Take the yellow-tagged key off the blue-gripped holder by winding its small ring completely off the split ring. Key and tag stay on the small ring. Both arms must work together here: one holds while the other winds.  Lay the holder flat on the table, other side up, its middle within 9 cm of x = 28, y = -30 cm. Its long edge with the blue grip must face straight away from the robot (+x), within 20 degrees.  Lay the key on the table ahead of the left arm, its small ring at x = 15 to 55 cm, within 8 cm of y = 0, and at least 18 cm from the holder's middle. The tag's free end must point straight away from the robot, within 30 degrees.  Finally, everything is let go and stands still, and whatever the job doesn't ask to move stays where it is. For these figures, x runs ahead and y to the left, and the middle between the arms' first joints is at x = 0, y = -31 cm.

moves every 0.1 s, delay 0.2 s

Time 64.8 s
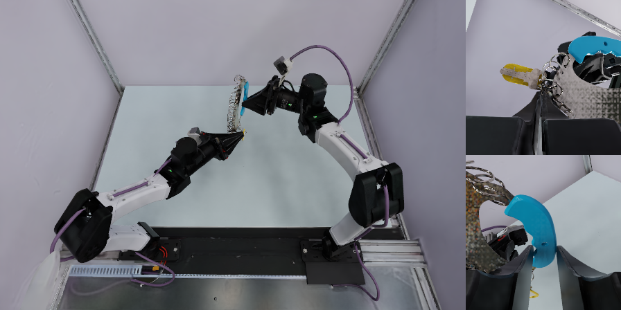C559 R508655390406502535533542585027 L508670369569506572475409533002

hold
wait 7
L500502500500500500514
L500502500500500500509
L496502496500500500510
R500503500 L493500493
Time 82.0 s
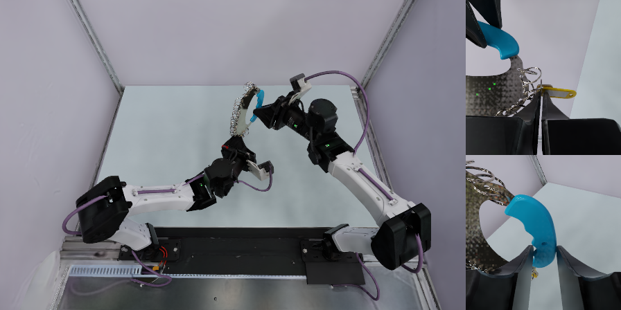C559 R518655382426503567563538568027 L506673372546501589514599492002

R496502501497498503490 L501503500
R496502501497498503490 L500504501
R496501501498498503490 L500504500
R496501501498498503490 L500504500
R497501500498498502490 L501503500
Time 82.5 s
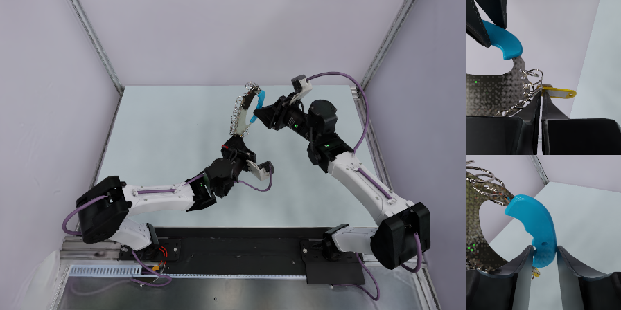C559 R518656383426503567562542566027 L506673372546501589514599492002

R498500499 L500503500
R498500499 L500503500
R498499499 L500503500
R498499499 L501503500
L500503500
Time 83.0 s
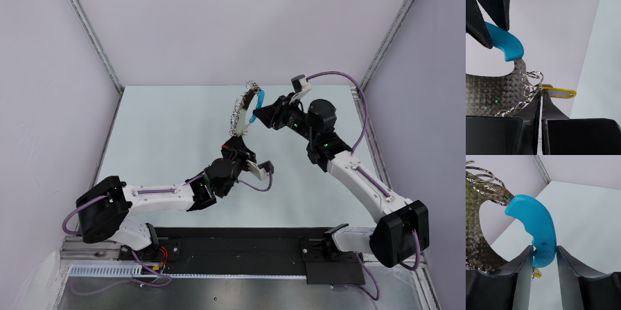C559 R518656383426503567561545566027 L506673372546501589514599492002

L500503500
R500495500504500497490 L500503501
R501492500507500495490 L500503500
R502489501510500492490 L500503500
R503486502512500490490 L501502500
R503486502511501491490
R504484503511501490490
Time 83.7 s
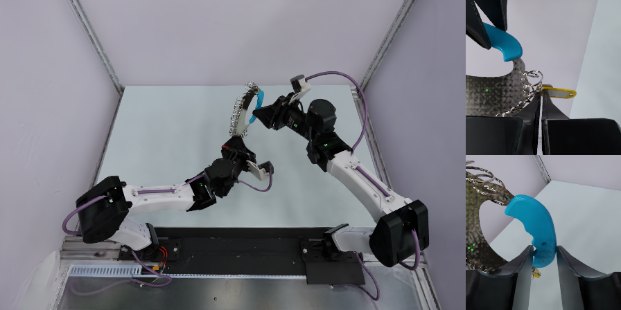C559 R517657383425503566561542567027 L506674372546502589513599491002

R505484503512501490490
R506484503513502488490
R507483504514502488490
R506485504512503490490
R506488504509503492490
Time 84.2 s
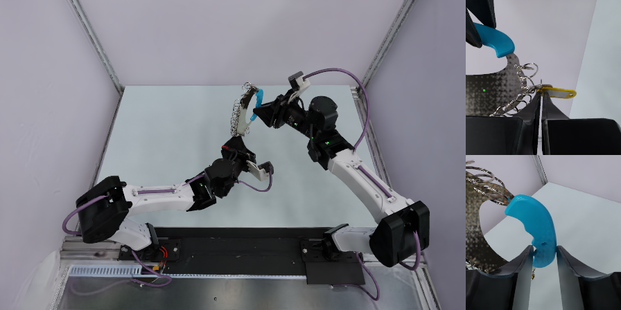C559 R518654383424503565562530572027 L506674372546502589513599491002

R506489504507504494490
R506489504506504495490 L500498500
R506489504506504496490 L500497500
R506489504505504496490 L500497500
R505490504505504497490 L500497500
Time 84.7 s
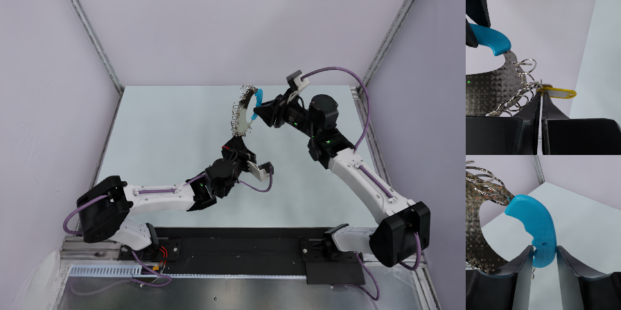C559 R518653383423504564563523574027 L506674372546503589512599491002

R505492503503504498490
R504494503503503499490
R504496502502503500490
R503496502502502501490
R503496501
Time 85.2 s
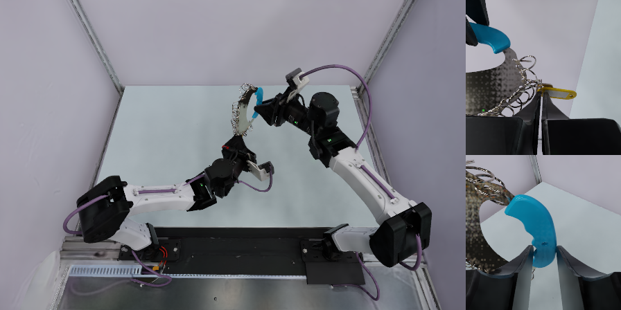C559 R518652384424505564564519574027 L507674372547501588514599491002

R502496501
R502496500
R501496500
R501497500
R501497500
R501497500
R500497499
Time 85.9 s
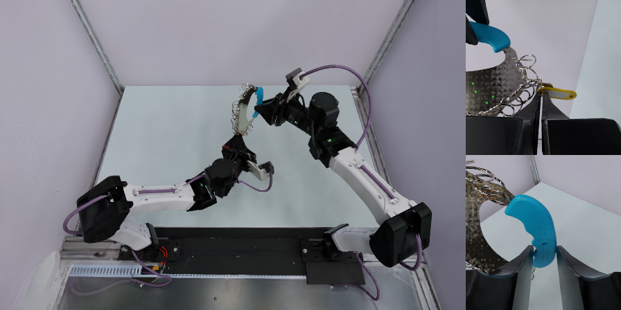C559 R518652384424505565565519574027 L507673372547501588514599491002

R500497499
R499498499
L499502500
L499502500
L499502500
L499502500
L499502500
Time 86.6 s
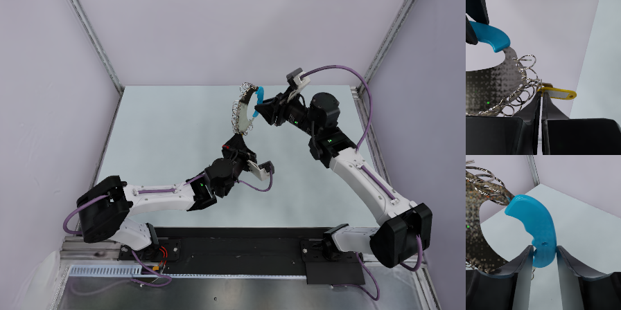C559 R519651384425504565565518574027 L507673372547501588514599491002

R501498502501498499490 L499502500
R503497504503496497490 L499502500
R502497504502496497490 L499502500
R503496506504495496490 L499502500
R503495509504494496490 L499502500
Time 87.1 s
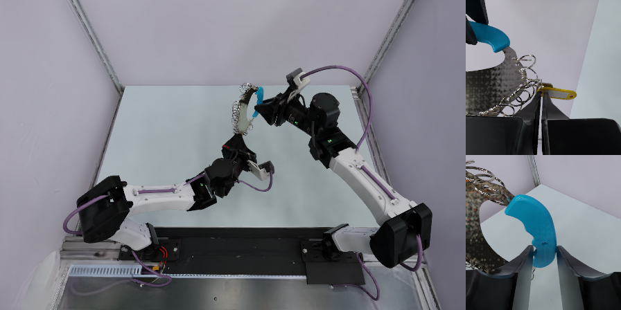C559 R519651383424503565564517575027 L507673372547501588514599491002

R503495509504495496490
R503495510503496497490
R503496510502499498490 L498501500
R504495510 L498501500
R504496510 L498501500
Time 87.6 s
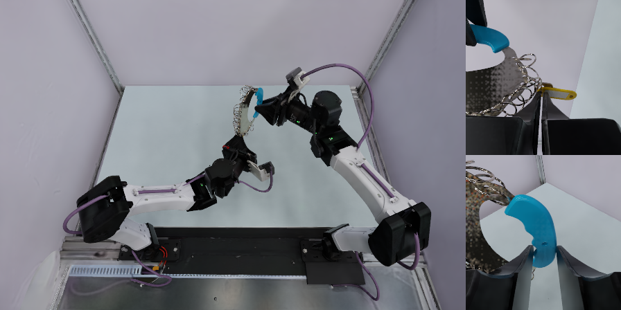C559 R518651383420503560560514579027 L507673372547501588514599491002

R504496510 L498502501
R505497510 L499502501
R506498509501502498490 L499503501
R506498507501503499490 L499503501
R504497504501503499490 L499503501
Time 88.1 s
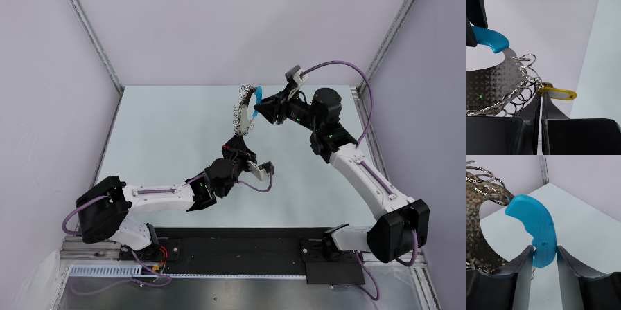C559 R518651384418504558558514581027 L507673372547501588514599491002

R502496502 L499504501
R502496502 L499504501
R502496502 L499504501
R502497502 L499504501
R502497502 L499504501
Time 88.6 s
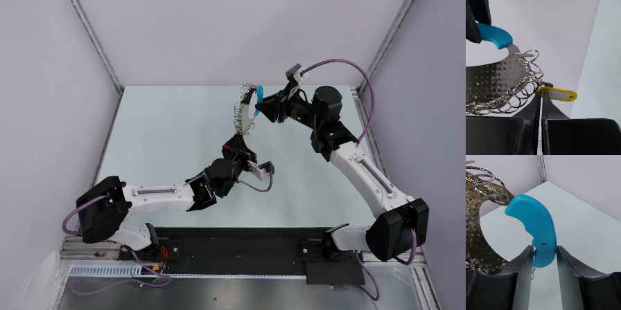C559 R519651385419505558558513580027 L507672372547500588515599492002

R502497502 L499505501
R502497502 L499505501
R502498502 L499504501
R502498502 L499504501
R502498502 L499505501
R502498501 L499505501
R502498501 L499505501
R501498501 L499505501
R501498501 L499505501
R501498501 L499505501
R501498500 L499505501
R501498500 L499505501
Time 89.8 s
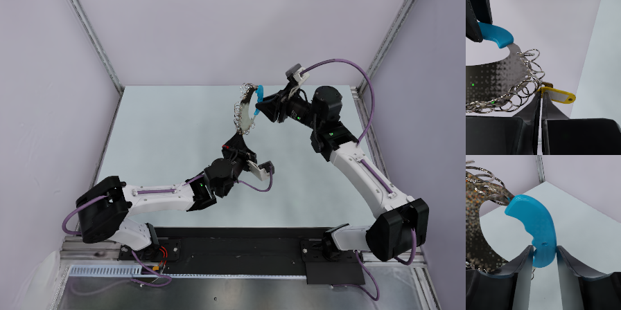C559 R519651385419505559559513580027 L507672372547500588515599492002

R501498500 L499505501
R501498500 L499505501
L499505501
R501498500 L499505501
L499505501
R500501504499497502490 L499505501500503503499
R500504509496494504490 L499506501500506504499
R499506513494491506490 L499506501501509504499
R497510516491488507490 L499507499501510505499
